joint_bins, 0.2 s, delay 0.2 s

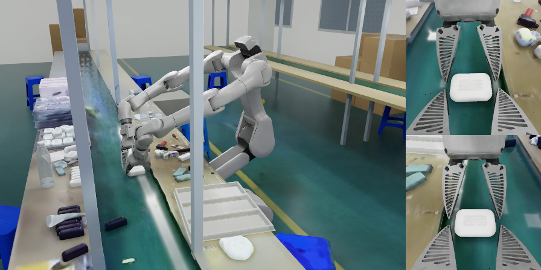R joints -3 -23 -87 -39 30 -2 64, 465 -24 6, 0 59 -80, 100 0 0, 103. L joints -3 22 102 -40 -44 0 -60, 463 18 7, 0 -59 -80, -100 0 0, 104. Base. Camera 793 1683 812, -36 -87 -34, -92 39 0

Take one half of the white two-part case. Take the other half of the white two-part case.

128 128 128 128 128 128 128 224 128 129 128 127 128 129 128 222 128 128 128
